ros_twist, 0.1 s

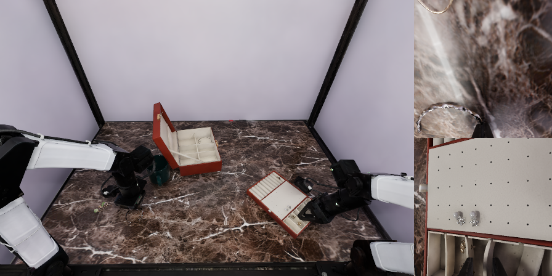R 174 -313 29, 15 52 -84, 58 -74 -36, 21. L 221 249 13, 0 -1 -100, 98 -20 0, 2. Camera -166 5 652, 76 0 -65, -1 -100 0

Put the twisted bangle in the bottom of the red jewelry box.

right_twist: {linear: {x: 0.000, y: 0.000, z: 0.000}, angular: {x: 0.00, y: 0.00, z: 0.00}}
right_gripper: {position: 0.000}
left_twist: {linear: {x: 0.000, y: 0.000, z: 0.000}, angular: {x: 0.00, y: 0.00, z: 0.00}}
left_gripper: {position: 0.000}
